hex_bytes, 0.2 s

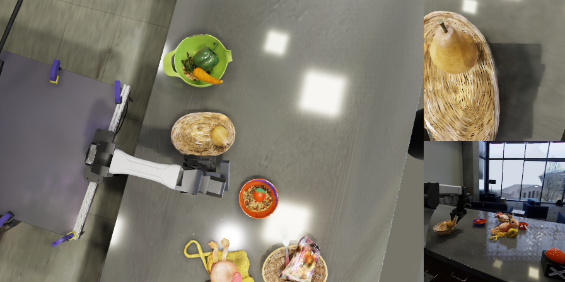R -69 1325 61, 16 92 36, -1 37 -93, 38. Camera 1439, 0 100 10, 100 0 0

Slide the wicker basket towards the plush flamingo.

7F580291280A80F82C7B6
